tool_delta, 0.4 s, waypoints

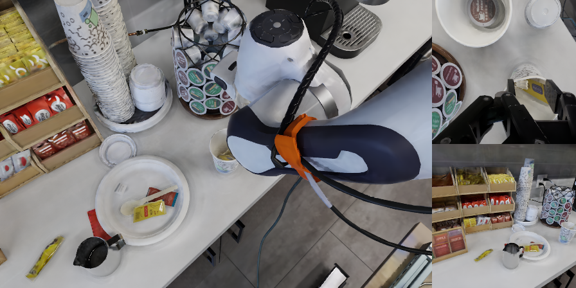R 71 650 358, -1 99 10, 7 10 -99, 40. Camera 805, 0 89 45, 100 0 0

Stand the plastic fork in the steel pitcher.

R503496509503501501499
